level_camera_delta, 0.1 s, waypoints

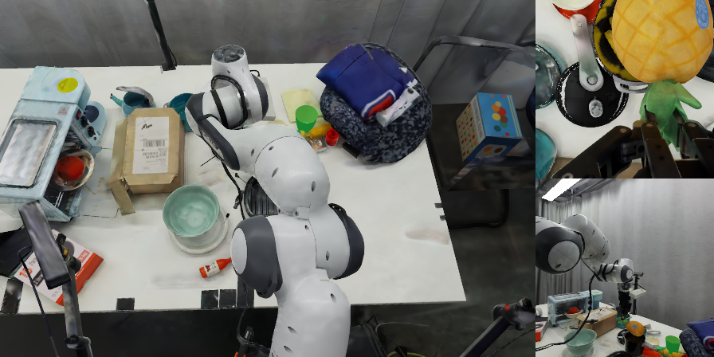R -84 967 623, 0 100 -1, 19 -1 -98, 18. Camera 1136, 0 89 45, 100 0 0

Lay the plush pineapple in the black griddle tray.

R541518443500509500482
